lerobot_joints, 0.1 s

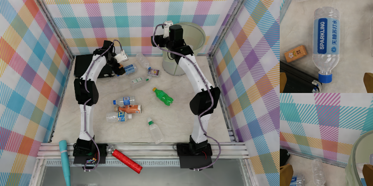R joints 19 115 120 -25 0 3, 568 -116 359, 89 30 -34, 30 -95 -5, 84. L joints -12 134 128 -57 16 49, 541 148 131, 36 -36 -86, -87 -46 -17, 92. Camera -159 -1 970, 50 1 -87, 0 -100 -2
{"right_j1.pos": 18.7, "right_j2.pos": 114.5, "right_j3.pos": 119.8, "right_j4.pos": -25.1, "right_j5.pos": -0.3, "right_j6.pos": 2.7, "right_grip.pos": 90, "left_j1.pos": -11.7, "left_j2.pos": 133.8, "left_j3.pos": 127.7, "left_j4.pos": -56.6, "left_j5.pos": 16.2, "left_j6.pos": 49.0, "left_grip.pos": 99}

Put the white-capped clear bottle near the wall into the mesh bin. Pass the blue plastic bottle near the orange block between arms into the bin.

{"right_j1.pos": 22.1, "right_j2.pos": 113.7, "right_j3.pos": 118.3, "right_j4.pos": -31.1, "right_j5.pos": -2.3, "right_j6.pos": 1.0, "right_grip.pos": 91, "left_j1.pos": -11.7, "left_j2.pos": 133.6, "left_j3.pos": 127.6, "left_j4.pos": -56.6, "left_j5.pos": 16.3, "left_j6.pos": 48.9, "left_grip.pos": 100}
